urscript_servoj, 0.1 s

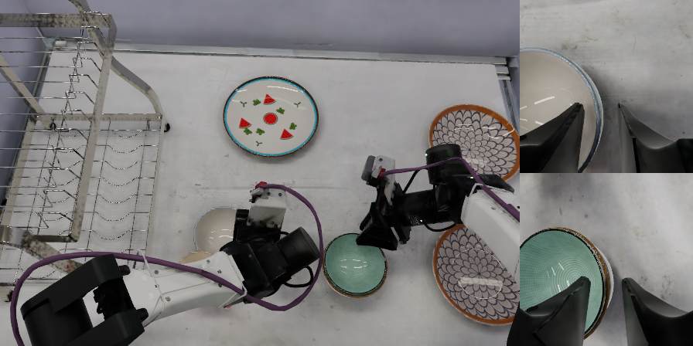R joints 4 94 56 -43 -52 -52, 273 -170 86, 5 79 -61, 89 -32 -34, 32. L joints -60 104 58 -19 -46 -46, 272 41 48, 77 10 -63, 1 -99 -15, 32. Camera -9 25 908, 43 0 -90, 3 -100 1
servoj([0.0689, 1.6358, 0.9836, -0.7572, -0.9059, -0.9123]) # right
rq_move(166) # right
servoj([-1.0537, 1.8110, 1.0180, -0.3375, -0.8002, -0.7967]) # left
rq_move(165) # left

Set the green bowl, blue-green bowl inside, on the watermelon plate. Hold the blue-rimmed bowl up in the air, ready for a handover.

servoj([0.0803, 1.6356, 0.9596, -0.7262, -0.8958, -0.9166]) # right
servoj([-1.0543, 1.8140, 1.0066, -0.3059, -0.8105, -0.8052]) # left
rq_move(166) # left
